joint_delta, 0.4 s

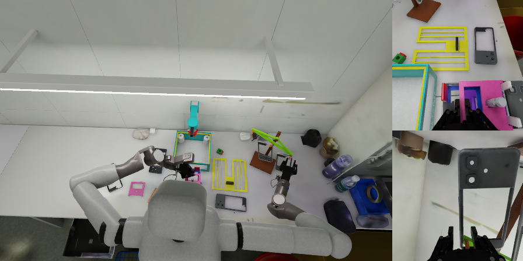R joints 80 93 -132 -104 -121 36 55, 422 -570 170, 89 -45 0, 44 87 -24, 31. L joints -67 47 81 -113 -47 37 -35, 341 -27 142, -2 -71 -70, -100 2 0, 8. Camera -126 -46 1235, 57 1 -82, 3 -100 1

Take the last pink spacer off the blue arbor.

R500501501498501498499501 L484502486491485522491492
